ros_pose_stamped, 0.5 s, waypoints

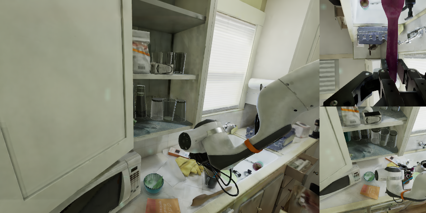R 415 -149 299, -14 -92 -36, 99 -16 4, 18. Camera 228 572 688, 65 -71 -27, -73 -68 5
pose: {position: {x: 0.4147, y: -0.1490, z: 0.2992}, orientation: {x: 0.636, y: 0.526, z: -0.420, w: 0.378}}
gripper: {position: 0.0176}

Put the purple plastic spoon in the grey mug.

pose: {position: {x: 0.4206, y: -0.1571, z: 0.2919}, orientation: {x: 0.599, y: 0.535, z: -0.441, w: 0.401}}
gripper: {position: 0.0000}
